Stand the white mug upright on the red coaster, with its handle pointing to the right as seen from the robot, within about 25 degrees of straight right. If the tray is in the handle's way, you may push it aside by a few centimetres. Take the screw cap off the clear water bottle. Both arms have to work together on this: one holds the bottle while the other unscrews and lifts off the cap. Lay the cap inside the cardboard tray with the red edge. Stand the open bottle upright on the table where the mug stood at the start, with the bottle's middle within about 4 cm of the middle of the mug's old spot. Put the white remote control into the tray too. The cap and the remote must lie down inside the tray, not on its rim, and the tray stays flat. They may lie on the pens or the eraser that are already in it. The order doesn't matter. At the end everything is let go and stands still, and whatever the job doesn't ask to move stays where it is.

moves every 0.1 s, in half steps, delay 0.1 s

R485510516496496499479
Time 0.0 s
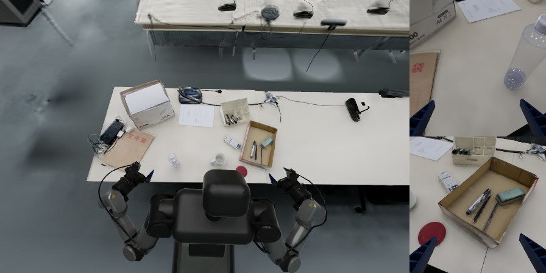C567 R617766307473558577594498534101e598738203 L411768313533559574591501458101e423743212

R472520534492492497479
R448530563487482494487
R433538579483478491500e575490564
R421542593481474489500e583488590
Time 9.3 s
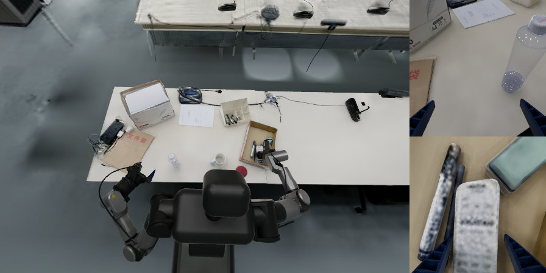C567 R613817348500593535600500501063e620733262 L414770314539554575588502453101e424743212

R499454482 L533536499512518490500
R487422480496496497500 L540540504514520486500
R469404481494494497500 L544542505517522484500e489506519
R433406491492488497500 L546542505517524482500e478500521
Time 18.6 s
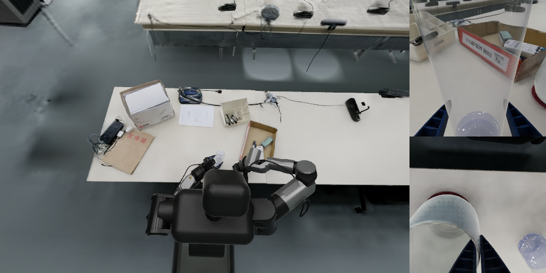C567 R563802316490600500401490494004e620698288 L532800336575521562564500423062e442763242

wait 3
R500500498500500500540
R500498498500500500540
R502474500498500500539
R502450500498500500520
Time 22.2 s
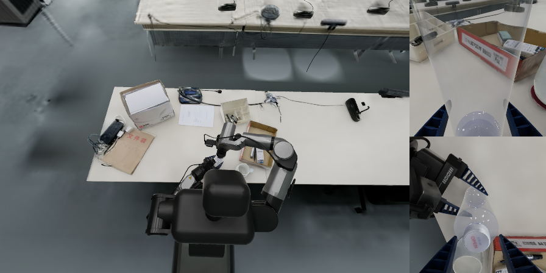C567 R532765335500600500525500597051e587676309 L532800336576521562563500423062e442763242

hold
R500502498500500500460
R500502498500500500460
R500502498500500500461
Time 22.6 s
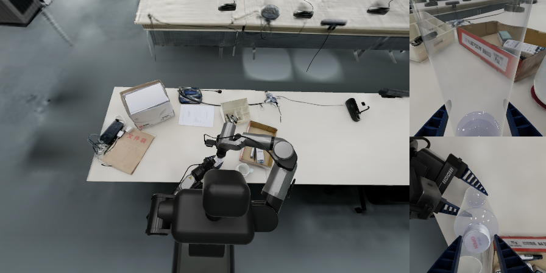C567 R532765335500600500525500597035e587676309 L532800336575521562563500423062e442763242

R500502500500500500470
R500502500500500500470
R500500500500500500470
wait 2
R500500500500476500490
R500500500500454500490
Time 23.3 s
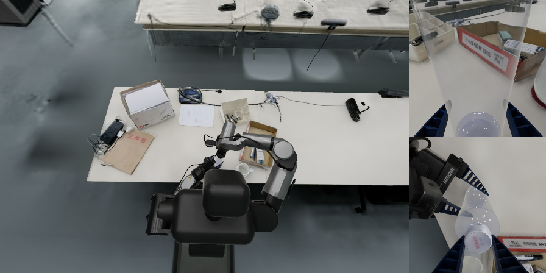C567 R532765335500600500522500598031e587676309 L532800336575521562564500423062e442763242

R500500500500434500490
R500500498500418500490
R500500498498414500490
R501500496498414500490
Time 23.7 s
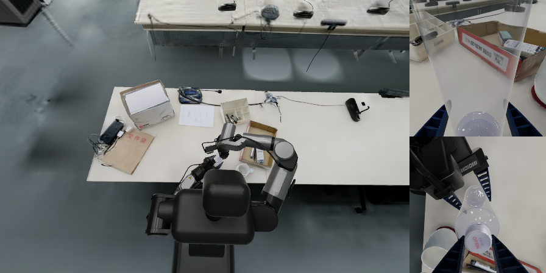C567 R531765335500600501470499595031e588677309 L532800336575521562564500423062e442763242

R501498496500416500490
R501498496500416500490
R501496496498416500490
R503494496498416500490
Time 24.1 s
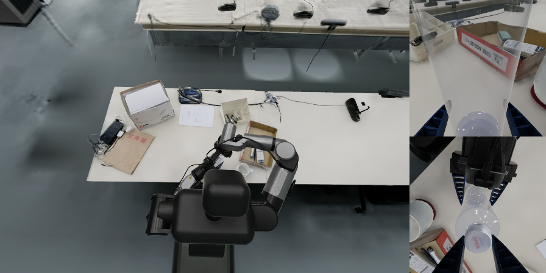C567 R531765336500600501419499558031e589679309 L532800336576521562563501423062e442763242

R503494496498416500490e503490496
R503496496498414498490e503490496
R505496497500414498490
R505498495500416498490
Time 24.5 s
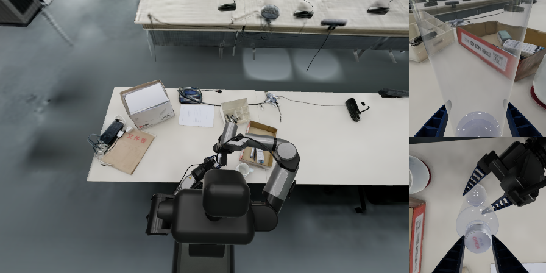C567 R531764336499600501400499497031e590678308 L532800336576521562563501423062e442763242

R505498495498416498490
R505498495498416498490
R505482497498436500490
R505468497498452500490e499470492
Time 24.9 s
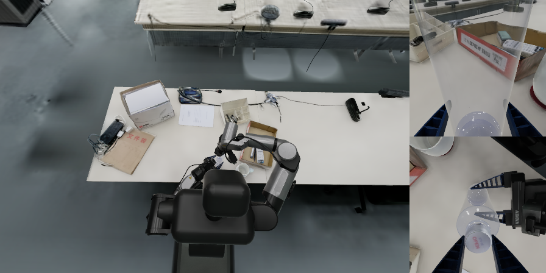C567 R531763335499600501420500440031e590678308 L533800336576521562563501422062e442763242

R504454499498476498490e496454489
R504448503
R501464506
R499484504
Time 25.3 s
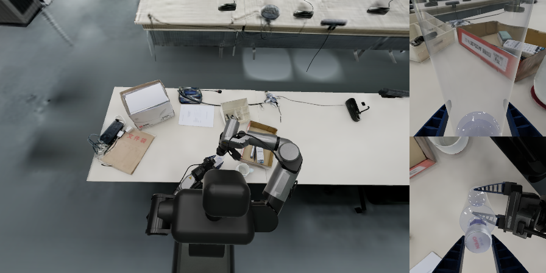C567 R531756335500600499430500428031e590673307 L532800336576521562563501423062e442763242

R500494502
R500496500
R500496500
R500496500
R500496500
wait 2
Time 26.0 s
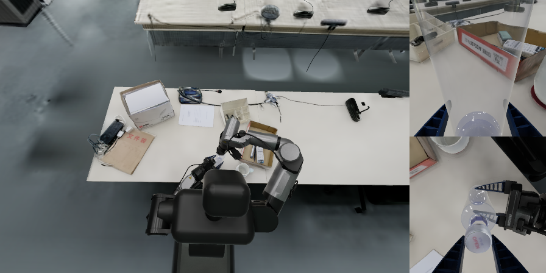C567 R531755335500600500430500429031e590673307 L532800336576521562563501423062e442763242

hold
hold
R523500508500496500490 L500500500500500500540
R546502515500490500490 L500500500500500500540
R581520525500486500490 L500500500500500500535
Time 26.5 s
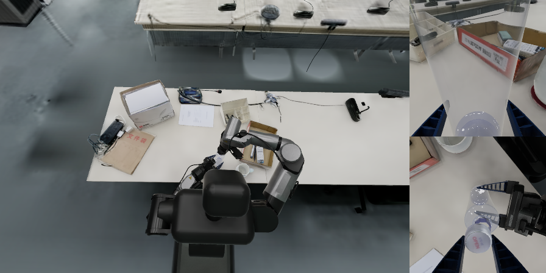C567 R534754336500600500433500426031e592673305 L532800336575521562563501423076e442763242

R601538530500482500490e559510471 L500500500500500500514e479496515
R613560530500484500490e559520471 L480494483e460490500
R614570532500484498490 L465488464
R611584530498482498490 L443482449
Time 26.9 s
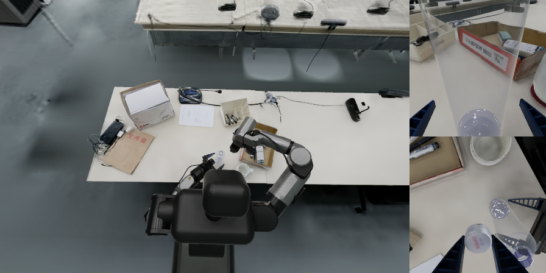C567 R553762343500600502444501417031e603676301 L530799335576521562563501423100e437761242

R605590529498482500490 L432478443
R600596524498486500490 L426474440
R598600523498488500490 L426472440
R584612519498488500490 L426468440
